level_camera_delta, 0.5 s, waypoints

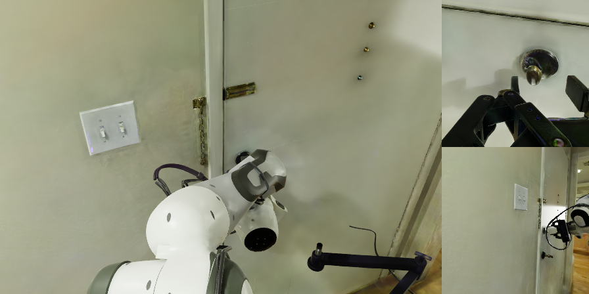R 72 755 893, -4 25 97, -13 -96 24, 53. Camera 1146, 0 60 80, 100 0 0

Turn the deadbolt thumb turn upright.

R503514535503488507493
